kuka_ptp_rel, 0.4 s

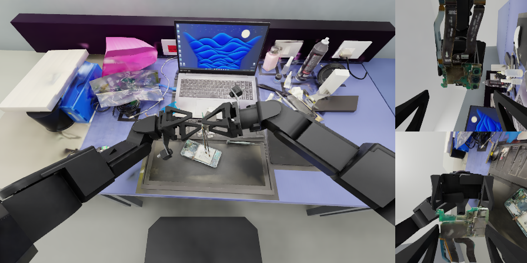R joints -26 29 50 -90 -109 -2 48, 491 -5 186, 2 95 -31, 16 -31 -94, 60. L joints 27 -21 -59 54 -33 47 69, 510 40 173, -1 -95 31, 14 -31 -94, 86. Torso joints 26. Base. Camera 218 27 616, 50 0 -86, 0 -100 0

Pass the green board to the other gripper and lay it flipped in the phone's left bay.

R: GRIP(53.9)
L: PTP_REL {A1 0.34, A2 0.51, A3 -0.50, A4 1.27, A5 -1.44, A6 -0.69, A7 -2.31}
L: GRIP(86.5)
